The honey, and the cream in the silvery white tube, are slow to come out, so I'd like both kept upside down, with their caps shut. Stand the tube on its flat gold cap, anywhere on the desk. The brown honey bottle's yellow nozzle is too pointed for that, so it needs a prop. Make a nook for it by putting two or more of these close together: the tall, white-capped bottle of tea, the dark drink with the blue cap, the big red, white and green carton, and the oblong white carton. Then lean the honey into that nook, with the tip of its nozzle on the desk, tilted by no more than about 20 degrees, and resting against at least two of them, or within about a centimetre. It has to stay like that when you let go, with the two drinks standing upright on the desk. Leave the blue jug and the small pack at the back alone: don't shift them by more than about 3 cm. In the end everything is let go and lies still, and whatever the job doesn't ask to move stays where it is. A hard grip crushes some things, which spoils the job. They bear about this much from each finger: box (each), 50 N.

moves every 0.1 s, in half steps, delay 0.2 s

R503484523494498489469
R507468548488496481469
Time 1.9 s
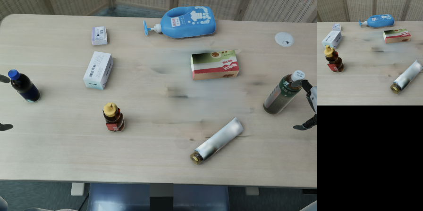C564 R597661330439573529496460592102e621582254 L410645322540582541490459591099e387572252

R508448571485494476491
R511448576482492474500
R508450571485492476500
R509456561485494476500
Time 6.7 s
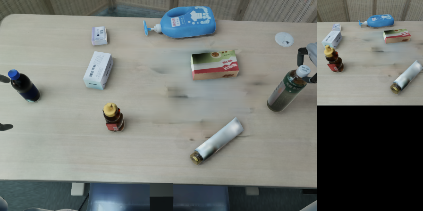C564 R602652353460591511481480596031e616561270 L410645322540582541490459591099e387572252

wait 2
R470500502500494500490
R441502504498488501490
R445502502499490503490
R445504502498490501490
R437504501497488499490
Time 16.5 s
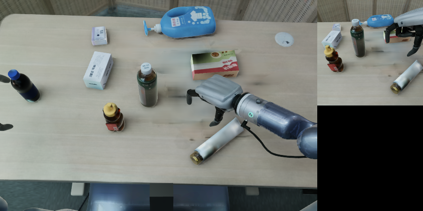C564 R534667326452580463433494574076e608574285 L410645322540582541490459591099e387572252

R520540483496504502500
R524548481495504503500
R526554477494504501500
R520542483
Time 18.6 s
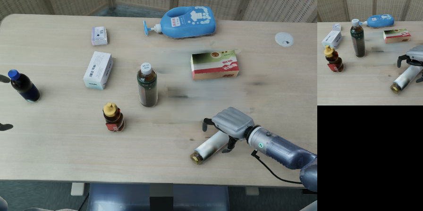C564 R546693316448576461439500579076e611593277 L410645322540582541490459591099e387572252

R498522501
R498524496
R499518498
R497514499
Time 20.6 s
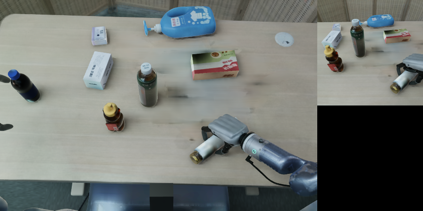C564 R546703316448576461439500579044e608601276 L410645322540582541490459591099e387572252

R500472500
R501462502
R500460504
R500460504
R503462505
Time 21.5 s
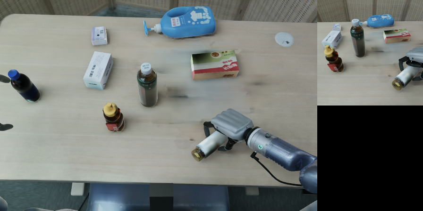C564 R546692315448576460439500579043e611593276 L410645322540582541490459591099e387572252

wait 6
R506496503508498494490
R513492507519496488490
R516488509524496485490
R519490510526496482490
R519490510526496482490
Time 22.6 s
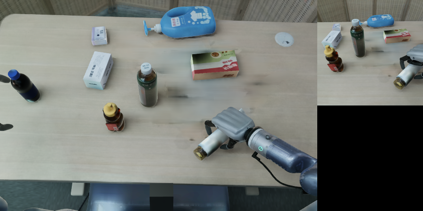C564 R547691316454581465437498578043e612593275 L410645322540582541490459591099e387572252

R520490508526496482490
R522490507527496479490
R519490506527496479490
R519490506527498479490
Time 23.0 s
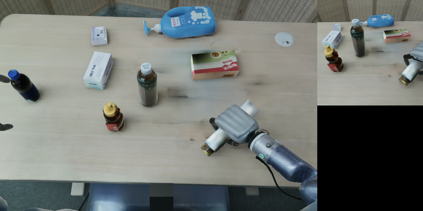C564 R553689320471594484432492573043e613595270 L410645322540582541490459591099e387572252

R522492507527498479490
R521494505526498477490
R522492504525498475490
R520494503525500478490
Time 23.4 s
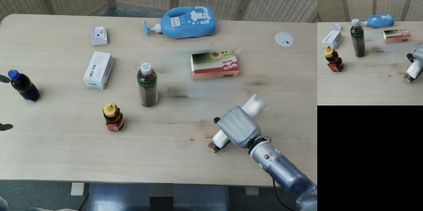C564 R558686322488599504429489569043e613600265 L410645322540582541490459591099e387572252

R523494506526500477490
R522496502525500475490
R523496501524502474490
R522496500524502474490
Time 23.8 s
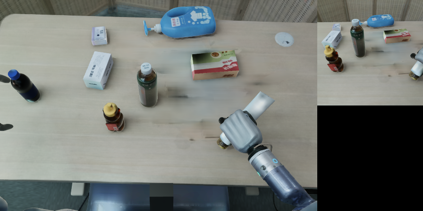C564 R563685323507597523426490567043e612607260 L410645322540582541490459591099e387572252

R522496500524502474490
R520498499524504474490
R519498497523504474490
R520498494523504474490
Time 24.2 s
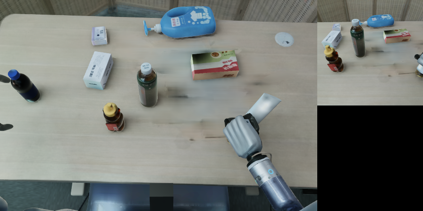C564 R568684324527588540425493566043e608614255 L410645322540582541490459591099e387572252

R522500495524506472490
R517506493520506474490
R514508493519506476490
R512512496514504484490
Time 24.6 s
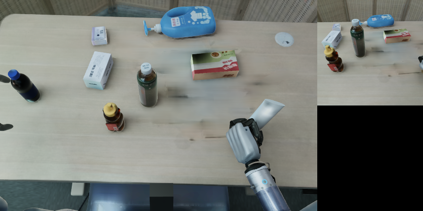C564 R573684324546572551427498568043e602622250 L410645322540582541490459591099e387572252

R505514497509502491490
R502512499505500493490
R499508498
R498508496
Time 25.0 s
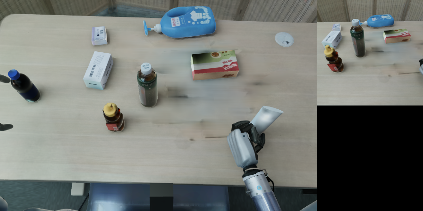C564 R576687323555562556429500570043e595628248 L410645322540582541490459591099e387572252

R498510496
R497512499
R495510498
R495506498
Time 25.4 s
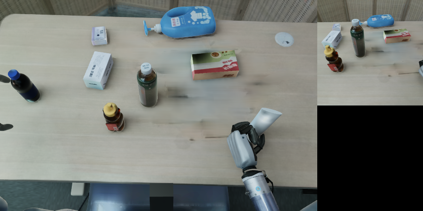C564 R576689323556561556429500570043e592629248 L410645322540582541490459591099e387572252

R496504497
R496504497
R496504497
R496504497
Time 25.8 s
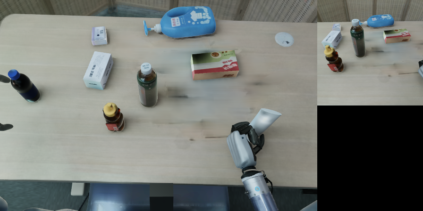C564 R576689323556561557429500570043e591630248 L410645322540582541490459591099e387572252

R496504497
R496504497
R496504497
R496504497
R497502499
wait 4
R500502500502500499540
R500502500502500499540
R502502499500502500526
R505492502503502501507
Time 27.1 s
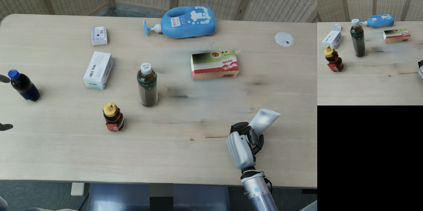C564 R576690323555561557428500570055e590631248 L410645322540582541490459591099e387572252

R505494502
R505494502
R503498501
R490496489
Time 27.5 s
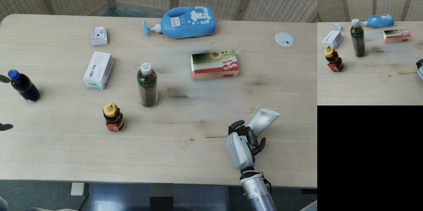C564 R575690323555561557428500570069e590631247 L410645322540582541490459591099e387572252

R476494476
R464488467
R460482462
R462462463
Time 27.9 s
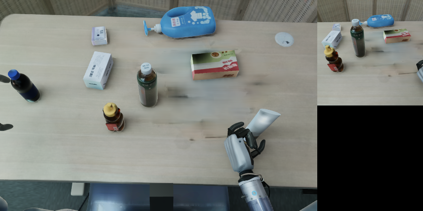C564 R573689320556560556429500571069e590631246 L410645322540582541490459591099e387572252

R466448466
R472440472
R475438475
R488464486
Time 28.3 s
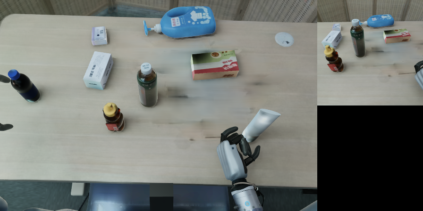C564 R566680313556560557429500571069e594628242 L410645322540582541490459591099e387572252

R495492496
hold
hold
hold
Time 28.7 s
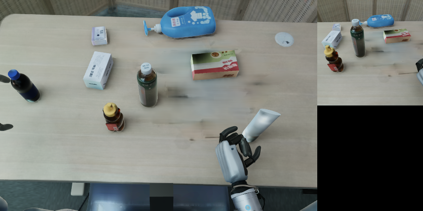C564 R564673311555561557429499570069e598625240 L410645322540582541490459591099e387572252

L484496526492500497472
L471490552486500494472
L474486545490502498491
L474496545488502499500
L466504556484502495500
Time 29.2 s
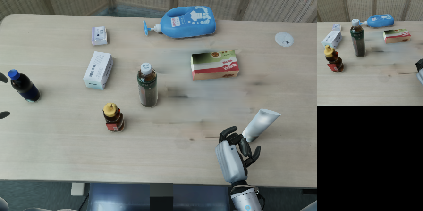C564 R564673311555561557429499570069e598625240 L407644328543583536488465593072e388567257

L460500566485502497500
L461510563483502498500
L465522562483502498500
L464526560486500499500
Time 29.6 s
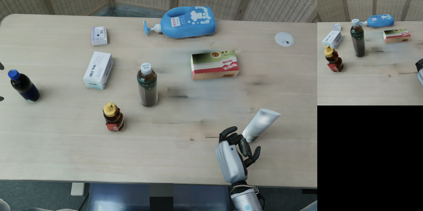C564 R564673311555561557429499570069e598625240 L400645339547584526487477596072e390561263

L478518536490500498500
L479528534490502498500
L476538540487502498500
L474538541488500499500
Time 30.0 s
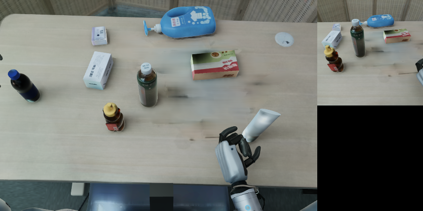C564 R564673311555561557429499570069e598625240 L394649349550585519487486598072e392562270

L481530533490500498500
L486528525491500500500
L488524520494502501500
L492520515496502500500
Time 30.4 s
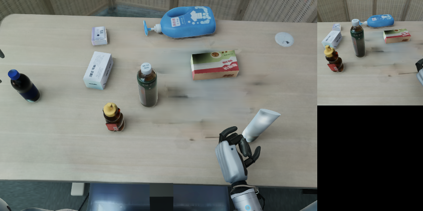C564 R564673311555561557429499570069e598625240 L390655357552584512486494599072e393568276

L492518511496500500500
L494514510
L496514509
L496514509497500499500
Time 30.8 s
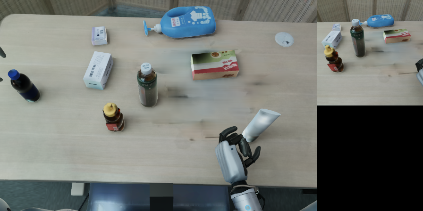C564 R564673311555561557429499570069e598625240 L388658360553584510486497599072e395572279

L497512508
L495512507496502502500
L498508505
L499504503
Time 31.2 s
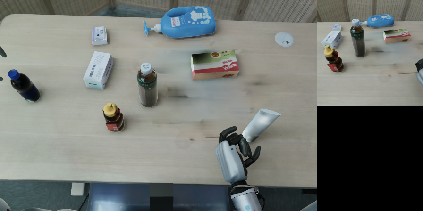C564 R564673311555561557429499570069e598625240 L387660361553584509486499599072e395575280

hold
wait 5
L504516500
L509530500
L507522501
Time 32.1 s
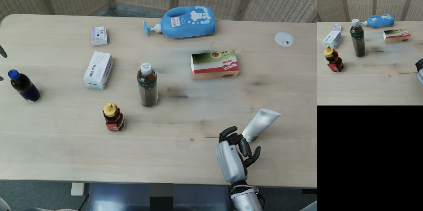C564 R564673311555561557429499570069e598625240 L387662362553585507487500599072e396576281

L504520500
L503520501
L506524499
L503518501
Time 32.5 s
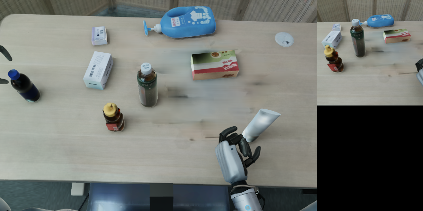C564 R564673311555561557429499570069e598625240 L388667362553585507487500599072e396580282

L501514502
L501512502
L503512501
L502512499
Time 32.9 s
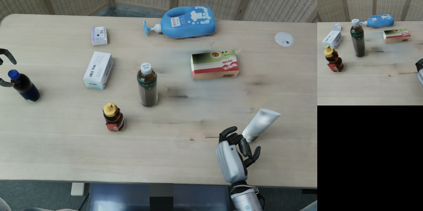C564 R564673311555561557429499570069e598625240 L390670362553585507487500599072e397584282

L500512500
L498506501
hold
hold
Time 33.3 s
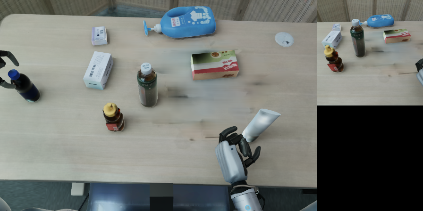C564 R564673311555561557429499570070e598625240 L390673362553585507487500599072e397586282

hold
L497498499500498500460
L498498501500498500460
L500498500500500500460
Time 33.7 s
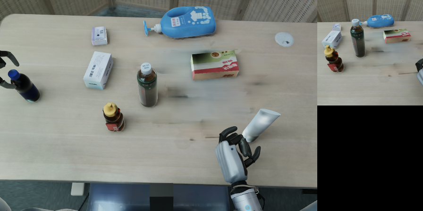C564 R564673311555561557429499570070e598625240 L390673362553585507487500599060e397586282

L498498501500500500471
L498498501500500500478
L500498500502500499478
L500500500502500499478
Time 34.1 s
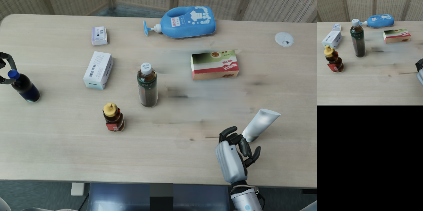C564 R564673311555561557429499570070e598625240 L390673362553585507486500599027e397586282

L501484502
L501468502
L500458504
L501456506
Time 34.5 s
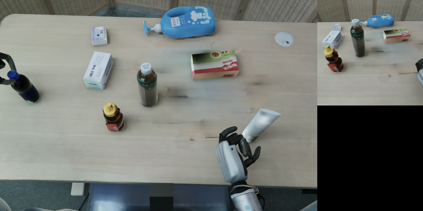C564 R564673311555561557429499570070e598625240 L390672361553584507486501599027e397585282

L503472505
L500488504
L502496504
L502498504
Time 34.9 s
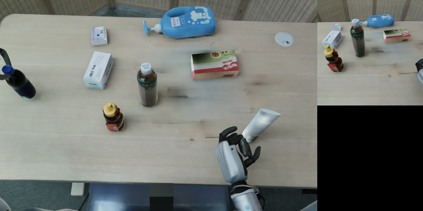C564 R564673311555561557429499570070e598625240 L390666362553584507486500599027e396579281

L502498504
L504498503
L504498503
L504498503
hold
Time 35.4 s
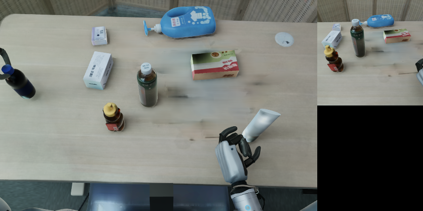C564 R564673311555561557429499570070e598625240 L390666362553584507486500599027e396578281

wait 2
L529480498
L556460495
L569452498
L565456495
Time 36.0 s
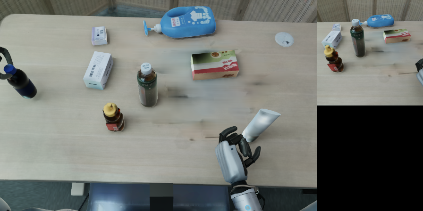C564 R564673311555561557429499570070e598625240 L393664361552585507487500599027e396575281

L564462493
L543474495
L545478495
L554478492
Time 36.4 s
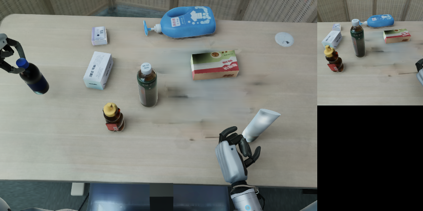C564 R564673311555561557429499570070e598625240 L406656361553585508487500599027e396564280

L571472494
L551478498
L550484496
L558488494
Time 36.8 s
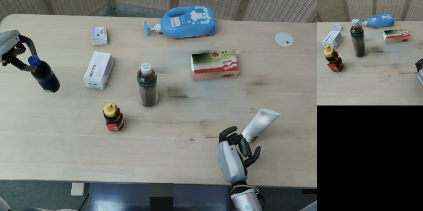C564 R564673311555561557429499570070e598625240 L417652360553585507486500599027e398558280

L575486492
L548492493
L549498494
L557504492
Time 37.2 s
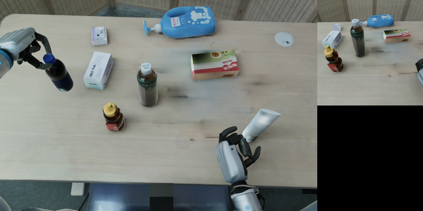C564 R564673311555561557429499570070e598625240 L429649359553584507487500599027e401556283

L580506489
L554506492
L551510493
L557518492
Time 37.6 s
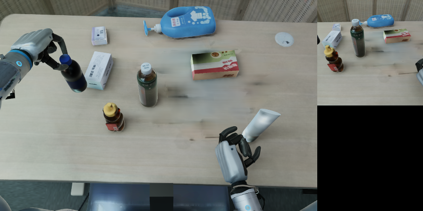C564 R564673311555561557429499570070e598625240 L440649358553584508486500599027e404557289

L578522488
L554516492
L552518495
L556528495
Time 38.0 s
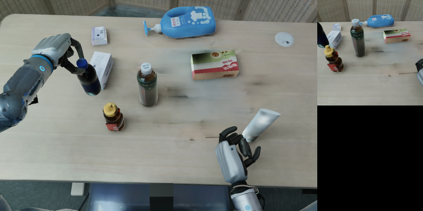C564 R564673311555561557429499570070e598625240 L451652357553585508486500599027e409562295

L574534490
L551522493
L546524494
L548534497
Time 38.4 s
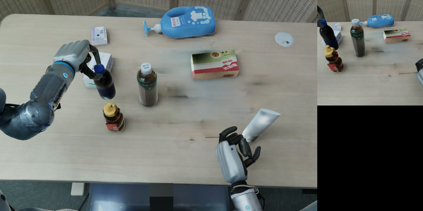C564 R564673311555561557429499570070e598625240 L462658356553584507486500599027e415570301

L560538493
L544526493
L529524496
L522526500
